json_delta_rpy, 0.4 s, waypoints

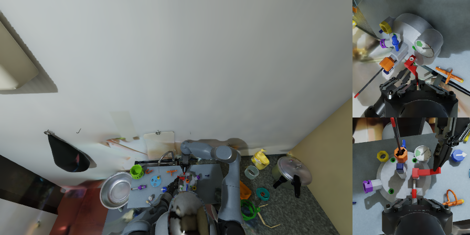R 445 -53 114, -25 4 -97, 17 99 0, 12. L 387 7 148, 81 -43 -40, 13 79 -60, 6. Camera -41 38 1313, 70 -3 -72, -5 -100 -1

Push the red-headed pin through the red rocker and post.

{"right": {"position": {"x": -0.3, "y": 1.5, "z": 1.7}, "rotation": {"roll": -0.6, "pitch": -1.4, "yaw": 0.7}, "grip": 0.00}, "left": {"position": {"x": -0.4, "y": -1.2, "z": -2.0}, "rotation": {"roll": 0.6, "pitch": 0.3, "yaw": 0.5}, "grip": 0.00}}
